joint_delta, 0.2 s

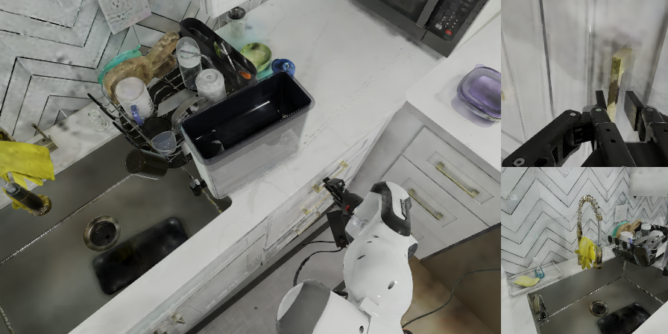R joints -33 55 9 -89 87 134 -55, 736 -191 104, 70 52 -50, 32 40 86, 25. Camera 253 -13 1118, 44 7 -89, 16 -99 0

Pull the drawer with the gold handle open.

R500518502521502497505475
